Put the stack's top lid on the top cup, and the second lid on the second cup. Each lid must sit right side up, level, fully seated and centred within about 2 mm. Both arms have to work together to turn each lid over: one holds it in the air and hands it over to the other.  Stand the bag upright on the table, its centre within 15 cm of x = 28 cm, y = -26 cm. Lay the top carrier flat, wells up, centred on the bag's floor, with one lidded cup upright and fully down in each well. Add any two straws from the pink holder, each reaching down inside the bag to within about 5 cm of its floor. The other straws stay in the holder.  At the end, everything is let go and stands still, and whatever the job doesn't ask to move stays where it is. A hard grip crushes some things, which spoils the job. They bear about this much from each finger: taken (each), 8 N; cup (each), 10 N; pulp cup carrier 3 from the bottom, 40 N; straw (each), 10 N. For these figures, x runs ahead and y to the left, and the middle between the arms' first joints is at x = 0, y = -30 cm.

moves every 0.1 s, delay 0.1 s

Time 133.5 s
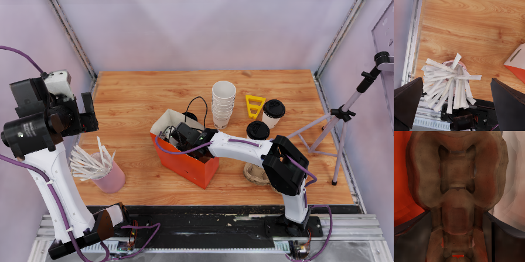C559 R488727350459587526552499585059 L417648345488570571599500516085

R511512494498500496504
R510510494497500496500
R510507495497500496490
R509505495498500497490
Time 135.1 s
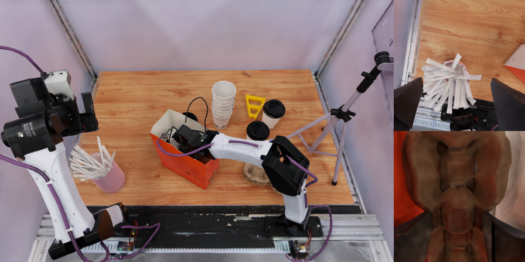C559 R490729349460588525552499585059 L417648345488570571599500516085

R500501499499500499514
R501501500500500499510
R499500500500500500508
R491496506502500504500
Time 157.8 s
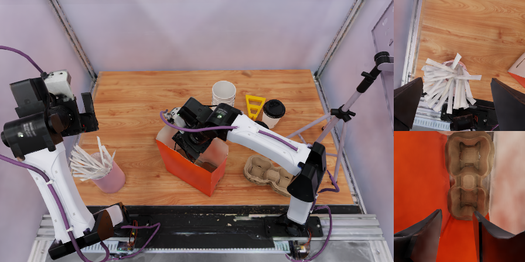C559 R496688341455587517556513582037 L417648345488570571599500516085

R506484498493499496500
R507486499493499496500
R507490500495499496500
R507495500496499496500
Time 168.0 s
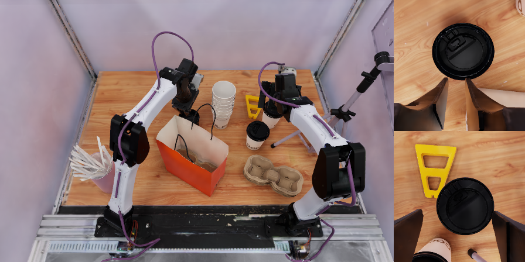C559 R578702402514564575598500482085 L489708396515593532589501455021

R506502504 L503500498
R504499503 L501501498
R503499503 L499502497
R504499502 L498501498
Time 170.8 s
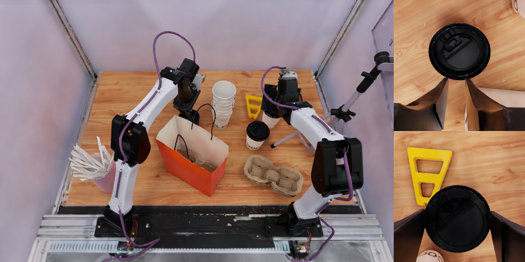C559 R581708405513562577599500484077 L490708396515594531589501454021

R500503497
R500498497
R500492497
R500480496
R500469496
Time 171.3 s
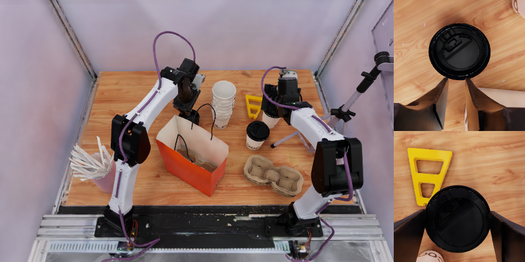C559 R581708404513562577599500484077 L490708396515594531589501454021

R500464497
R500460500
R500465502503500500500
R500470502504500500500
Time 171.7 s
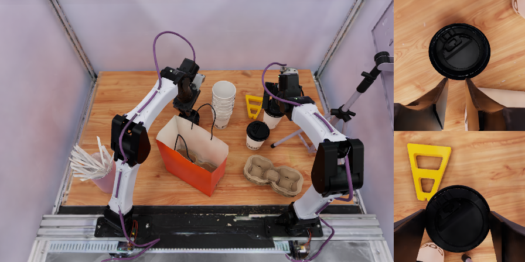C559 R581704403513566574599499484077 L490708396515594531589501454021

R500473502504500500500
R499474504505500500500
R499472505506500500500
R499472506507500500500
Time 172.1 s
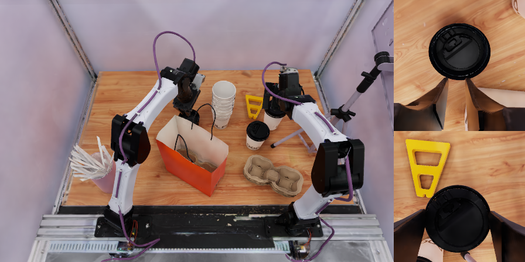C559 R581704402513568572599498484077 L490708396515594531589501454021

R499474506507500500500
R500481503505500500500
R500490501
R500498500
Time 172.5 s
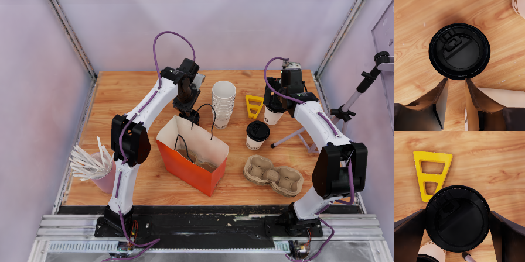C559 R581697404513563577599500484077 L490708396515594531589501454021

R500503500
R500504500
R500504500
R500504500
R501503500
R501504500
R501503500
R500503500
R500503500
R500503500 L501508499498501500500
R501503500 L501516499497502501500
R501503500 L501526498496503502500
R501503500 L501536496495504503500
R500503500 L499540494494503503500
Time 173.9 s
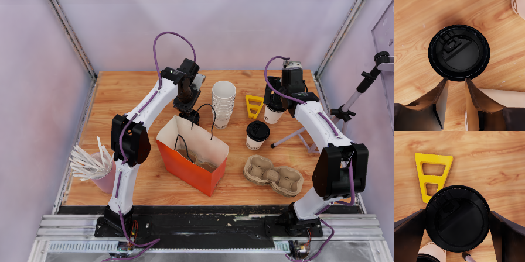C559 R581697404513563577599500484077 L490711396516594530588501453021

R500503500 L498538495495502502500
R500503500 L497528494497502501500
R501503500 L497519492
R500502500 L496510490
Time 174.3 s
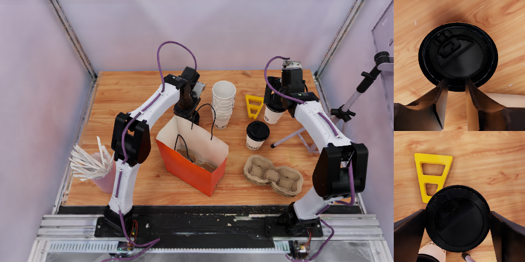C559 R581697404513563577599499484077 L489719394514596526587501451021

L496501490
L495494490
L495493490
L496495491
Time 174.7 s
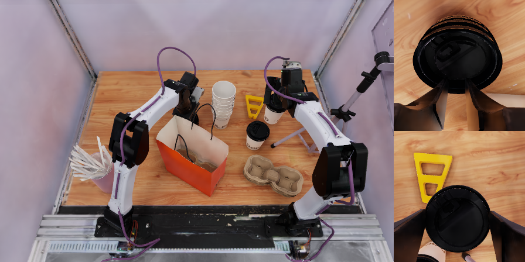C559 R581697404513563576599499484077 L487722391514596525587501451021

L496496491
L499490495
L501484499
L503471503
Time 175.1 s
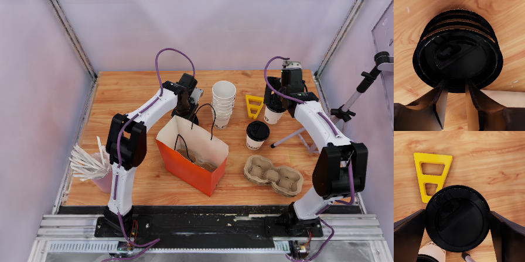C559 R581697404513563576599499484077 L486721390514596525587501451021

L504460506
L504461505
L501474500497500501500
L497494492493500503500
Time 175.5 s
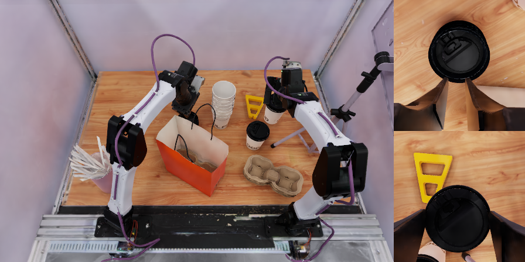C559 R581697404513563576599499484077 L489706395518593533587501451021

L495506490492500504500
L496509491493500503500
L498508494495500502500
L499505496497500501500
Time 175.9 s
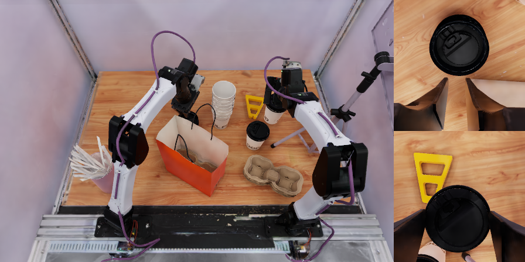C559 R581697404513563576599499484077 L488706393515595529587501451021

L500504498
L500504498
L500503499
L500502499
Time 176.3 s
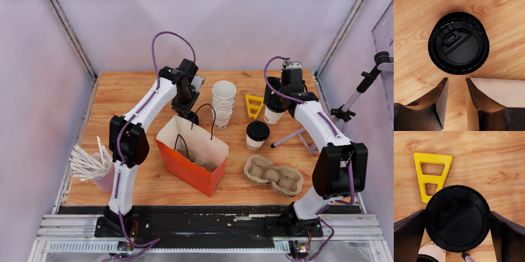C559 R581697404513563576599499484077 L488707392515595527587500451021

hold
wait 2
R499495500500498500500 L496493502502499500500
R497490500500495500500 L491487503504499499500
R493476500500487500500 L480471507508497498500
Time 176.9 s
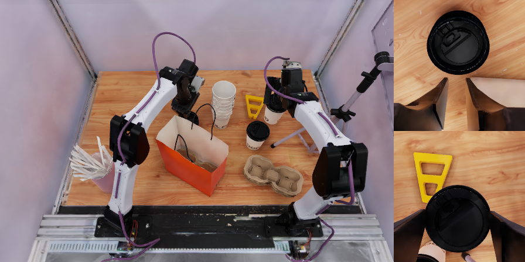C559 R582698403513564576599499484077 L488708392515595526587500451021

R488462502501480500500 L469455511513496497500
R484448502502474501500 L458438514518494496500
R482445500502471501500 L452428515522494496500
R477447491501469501500 L452428514523494496500
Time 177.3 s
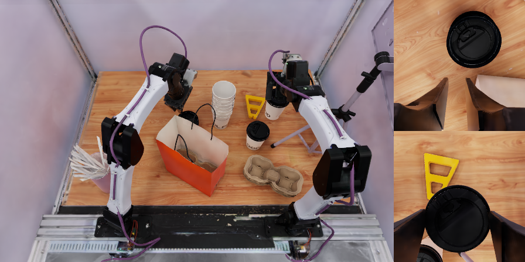C559 R580685405501562578600498500077 L479695395517591537590502456021

R474450484500467500500 L453434514522494497500
R470452472500467500500 L453440515521494498500
R468451463501467500500 L453441517520494499500
R466450453503468501500 L454437515521494498500
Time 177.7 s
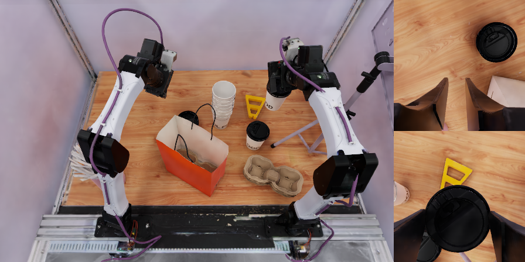C559 R574670401481561577596497527077 L465678399516583553593505463021

R465445444505469501500 L454429512523494497500
R472452454506476502500 L468444504518496498500
R471449452507476502500 L468446490517495497500
R468450450507475503500 L466450479515493497500
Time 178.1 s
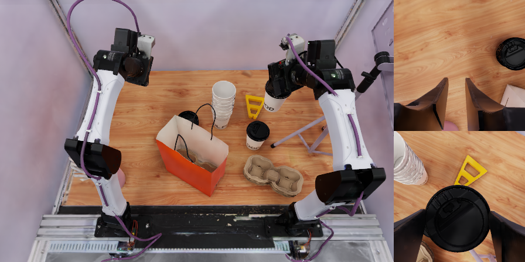C559 R569657390466558574589495545077 L452664402513574566595509471021

R466454450505475502500 L465459469512491497500
R466454449506475503500 L465468464509490497500
R468457450506477503500 L472480462506490497500
R475469460504482503500 L482491475504493498500
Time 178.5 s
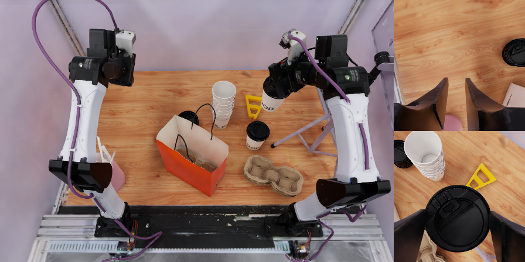C559 R562645379453555569579492561077 L442653391510567574598509480021

R472474460503483502500 L483496474501492498500
R469476458502484502500 L481497471501491498500
R465473454502483502500 L477498464500489497500
R472476462502486503500 L480497469500491498500
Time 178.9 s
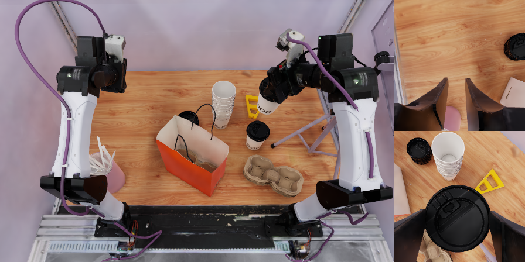C559 R555639370445554563571491570077 L438653382506567574599507485021

R472481463501488503500 L480495467501491498540
R469489463498490502500 L480498467500491498540
R462490459498490501500 L477502461498489498540
R473488466499494502500 L482501469499491498527
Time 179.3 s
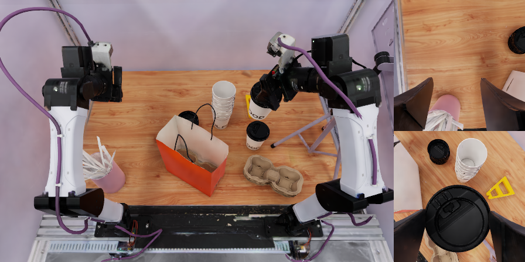C559 R545636361438555556562491578077 L432650372501567574600505494063

R476491469498497502500 L483500467499491498522
R476494470497500502500 L482502466498491498510
R468494466497499502500 L478504461497490497500
R475492471498499503500 L484503469498492498500
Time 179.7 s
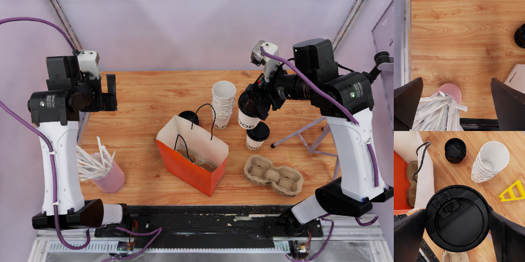C559 R535637353436558550557493582077 L426648362495567574600504503085

R479492474498502503500 L486503469498494498500
R478492474498503502500 L487504469498494498500
R470493469497502502500 L482505466497493497500
R475495475497501502500 L487505472497495498500
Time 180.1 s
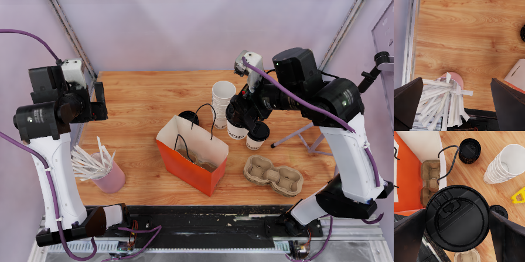C559 R526636344434559548555494583077 L421647352490568573599502512085

R479499483496503501500 L493504479498498499500
R482502486496504500500 L498504487
R480500485496503501500 L497503491499500500500
R481499483496501502500 L496502492
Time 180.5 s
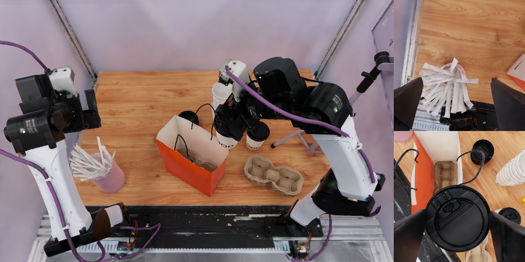C559 R518637338435561546555496583077 L418648347489569571599500515085

R486497487497502502500 L497501493
R490496489498502502500 L498500494
R491496490 L499500496
R492497491 L500500498
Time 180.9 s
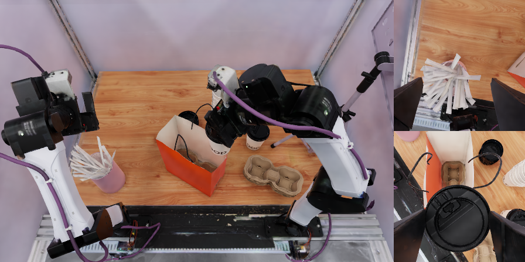C559 R514637335436562545555497583077 L418648345489570570599500516085

R492497492498501502500
R492497492
R492497492
R494498492
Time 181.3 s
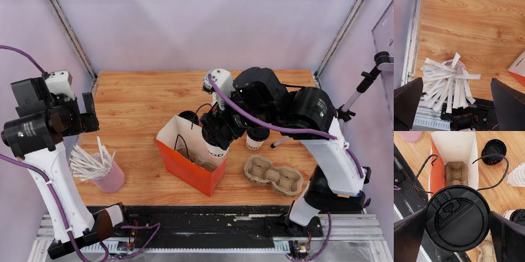C559 R512637334436563545556498583077 L418648345489570571599501515085

R496497493
R497496496 L498501503
R498496497 L498501504
R498496497 L498500504
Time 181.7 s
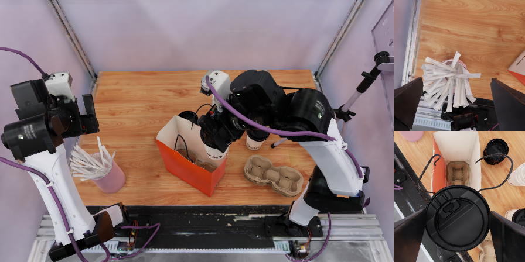C559 R512637333436563545556498583077 L418648344489569571599501515085

R498496497 L499500503
R499496497 L499499502
R499498497
hold
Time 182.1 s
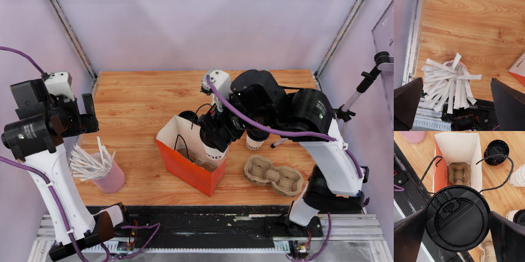C559 R511637332436562545556499583077 L418648345489569571599501515085

hold
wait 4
R495503504499499499500
R489507508
R480517514
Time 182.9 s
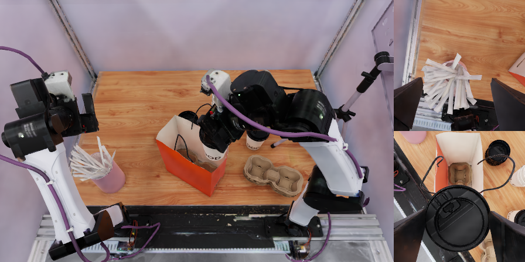C559 R510637332436562544556500583077 L418648345489569571599501515085

R472525519498498499500
R474521517
R477518516501498504500
R478523515502498505500
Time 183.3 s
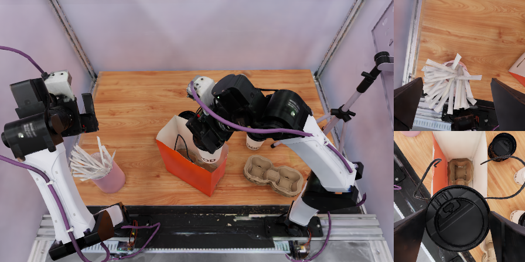C559 R505646335439567542556500583077 L418648345489569571599501515085

R482524513502498505500
R482520513504498507500
R481515515505499510500
R484511513505499509500
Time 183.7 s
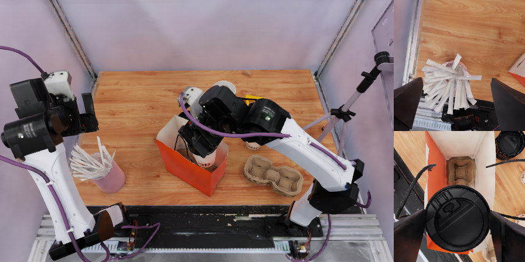C559 R501661338441570540556500583077 L418648345489569571599501515085

R481513515505498508500
R478516517505498508500
R481513515504498507500
R479515517504498507500
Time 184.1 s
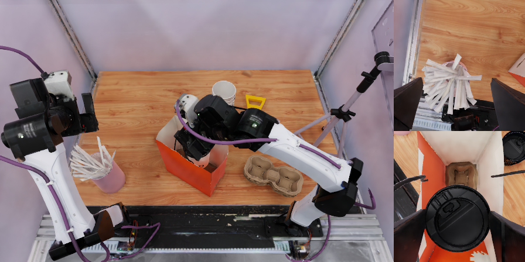C559 R497671341440569540556500583077 L418648345489569572599501515085

R476514519504498507500
R478513518504498506500
R476520519503498504500
R474527521503498503500
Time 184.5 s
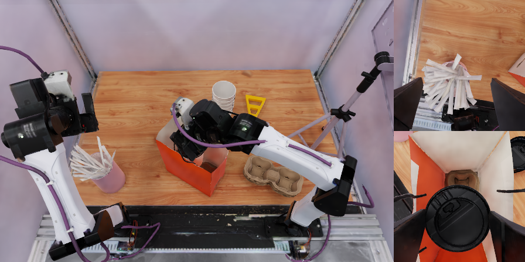C559 R492674343438566542556501583077 L418648345489569572599501515085

R477525518502498503500
R478530518502498502500
R478529519502498503500
R480532517502498503500
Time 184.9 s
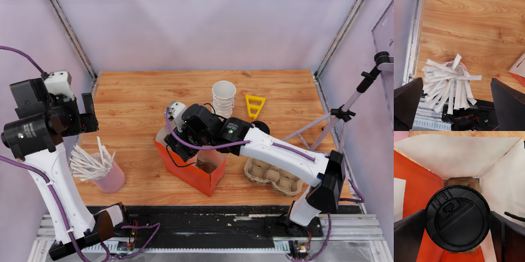C559 R486684347438566542556500583077 L418648345489569572599501515085

R483537515502498503500
R488535511502498502500
R490530509502498503500
R491517509503498503500
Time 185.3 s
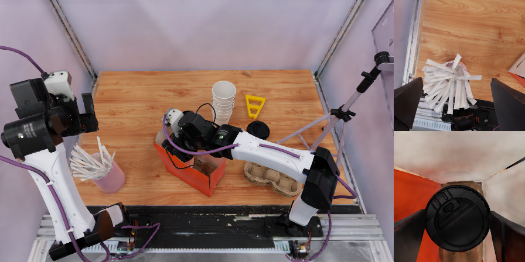C559 R483695349437566542556501583077 L418648345489569571599501515085

R494518507502498502500
R498523504
R500524503
R502527501498498497500
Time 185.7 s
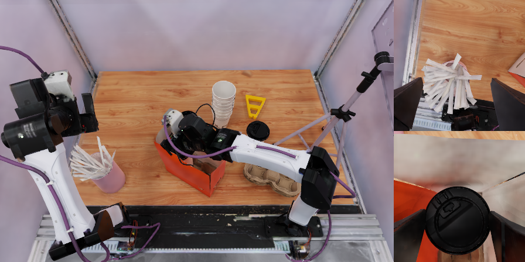C559 R481696351433560545556501583077 L418648345489569571599501515085

R505532500497498495500
R507534499497498494500
R508537497496498493500
R509540496495498492500
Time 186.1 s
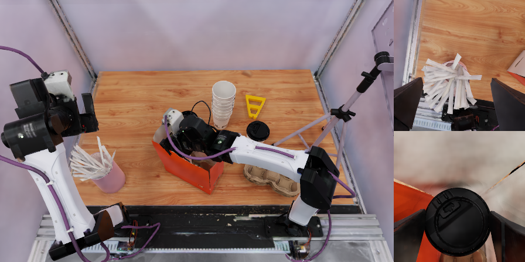C559 R479696352431556546556501583077 L418648345489569571599501515085

R511542495494498491500
R511545494494498490500
R512544494493498489500
R513544493492498488500
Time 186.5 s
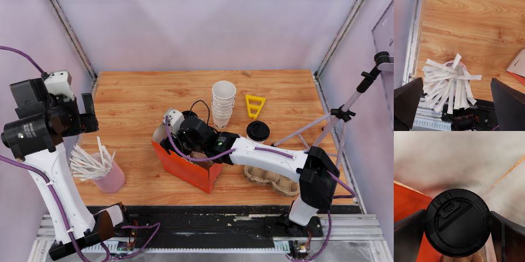C559 R478696353430553548556501583077 L418648345489569571599501515085

R514544492492498487500
R514544492492498487500
R514544492492498487500
R514544493492498487500
R514543492492498488500
R514543492492498488500
R514543492492498487500
R514543492492498487500
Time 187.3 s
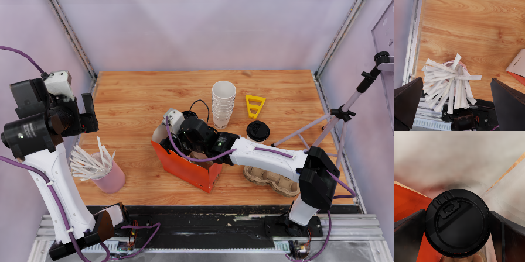C559 R478696353429552548556501583077 L418648345489569571599501515085

R514543492492498487500
R514543492492498487500
R514543492492498487500
R500500500500500500500
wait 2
R501502501
R501500501500498500500
R501498501501495500500
R500496501504493504500
R500493501506491508500
R500492501507492509500
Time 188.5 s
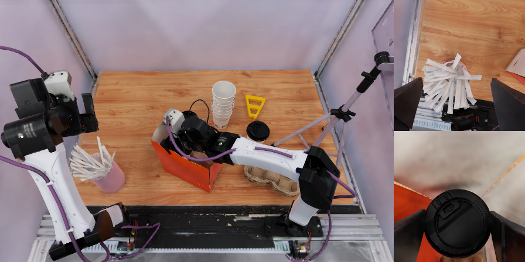C559 R478696353427550546554501584077 L418648345489569571599501515085

R500491501507494509500
R500491503507496506500
R500491503505497505500
R500491503504498503500
